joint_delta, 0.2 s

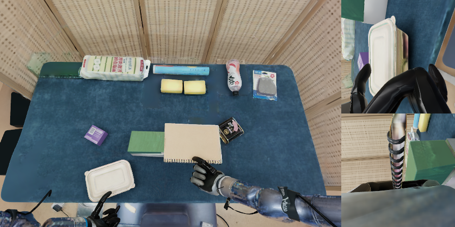R joints 74 -49 -2 -128 -1 13 102, 325 -99 182, 84 54 -7, -9 0 -100, 8, tips -6 101 107, -21 114 139, -26 78 90, -36 77 70, -51 84 61. L joints -54 -64 21 -124 73 13 165, 168 197 62, 83 -6 -56, -56 -20 -81, 91, tips 27 71 133, 40 149 140, 37 73 85, 46 78 65, 62 74 56. Camera 230 -13 859, 36 0 -93, 3 -100 1

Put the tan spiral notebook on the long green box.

R665392493520616583550492t500500501i500500500 L500500500500500500500505t500500500i500500500
